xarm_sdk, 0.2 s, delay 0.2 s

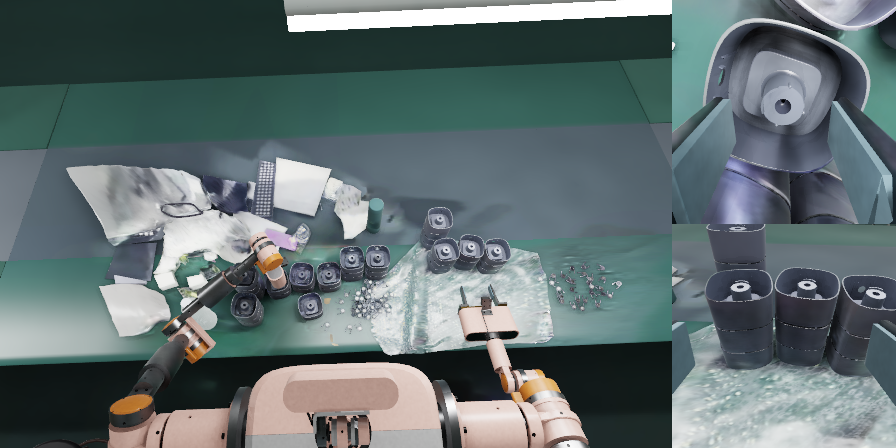R 376 -414 186, 94 1 -34, 2 -100 2, 78. L 466 215 115, 0 0 -100, -86 -51 0, 42. Camera 1 -5 1401, 45 1 -89, -3 -100 -2
right.set_servo_cartesian([375.8, -414.4, 185.7, 176.5, -70.3, 4.2])
right.set_gripper_position(850)
left.set_servo_cartesian([466.4, 215.1, 114.6, 179.9, 0.2, -59.5])
left.set_gripper_position(456)

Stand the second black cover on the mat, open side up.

right.set_servo_cartesian([376.8, -415.2, 187.9, 176.4, -70.4, 4.3])
left.set_servo_cartesian([466.4, 215.3, 87.5, 180.0, 0.4, -59.6])
left.set_gripper_position(462)
